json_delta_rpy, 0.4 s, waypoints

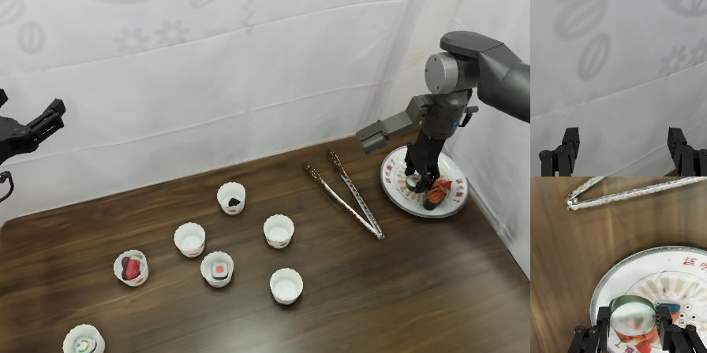R 453 -371 100, -9 2 -100, 98 -17 -9, 38. L 574 212 416, 82 -56 -14, -56 -83 0, 72. Camera 123 74 801, 52 -20 -83, -36 -93 0

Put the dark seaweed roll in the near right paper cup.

{"right": {"position": {"x": -47.2, "y": 158.5, "z": 2.5}, "rotation": {"roll": 0.0, "pitch": 0.3, "yaw": 7.6}, "grip": 0.32}, "left": {"position": {"x": -0.1, "y": 0.0, "z": 0.0}}}
